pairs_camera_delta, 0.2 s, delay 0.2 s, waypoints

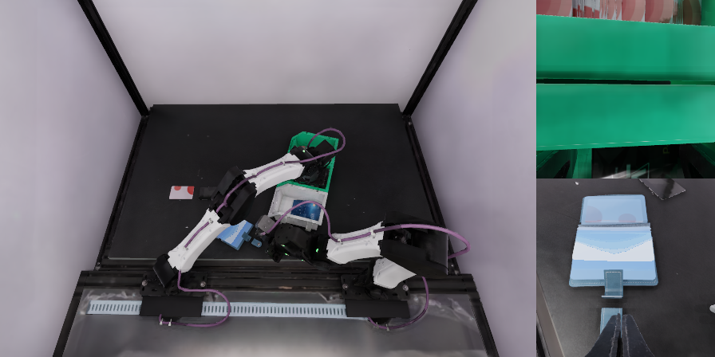R -20 184 931, -69 -6 72, 51 -74 43, 0. L 164 -1 1093, 23 18 96, 95 16 -26, 65. Camera 965, -2 -51 -86

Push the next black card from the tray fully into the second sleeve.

R: position x=+0 y=+0 z=+0 rotation rx=-0.1 ry=-0.2 rz=-0.2 | L: position x=+4 y=-1 z=+3 rotation rx=+0.7 ry=+1.5 rz=-0.1 grip=-1
